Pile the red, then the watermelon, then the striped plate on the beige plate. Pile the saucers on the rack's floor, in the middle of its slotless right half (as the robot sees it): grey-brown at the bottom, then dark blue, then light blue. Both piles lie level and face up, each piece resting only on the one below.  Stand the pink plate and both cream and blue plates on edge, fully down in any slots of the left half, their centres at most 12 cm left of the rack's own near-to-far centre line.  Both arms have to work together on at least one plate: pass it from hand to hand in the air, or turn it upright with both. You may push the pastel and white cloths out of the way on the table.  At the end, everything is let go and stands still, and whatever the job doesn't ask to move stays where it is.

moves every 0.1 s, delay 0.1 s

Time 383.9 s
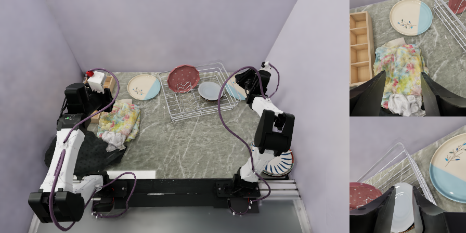C558 R590691431498528596580558485027 L431670378523543587597500475054

R536510485489520517500
R535508486489520517500
R534508489490520516500
R533508491491520516500
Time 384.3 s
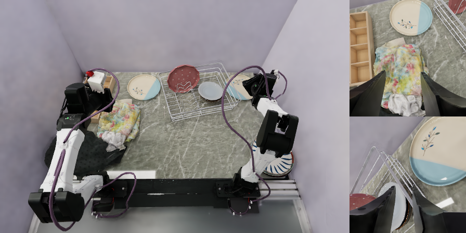C558 R601698426510542590565565462027 L431670378523543587597500475054

R531514492491520516500
R529523492490521517500
R525534492488521518500
R521542491487521518500
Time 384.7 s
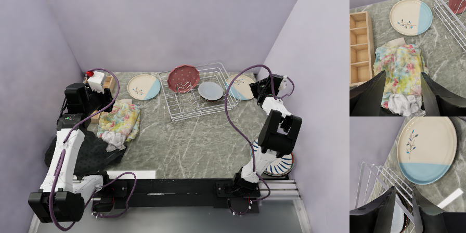C558 R610702423520552583547569445027 L431670378523543587597500475054

R516546491487520517500
R512546491489520516500
R509534494492516512500
R506529495494514511500
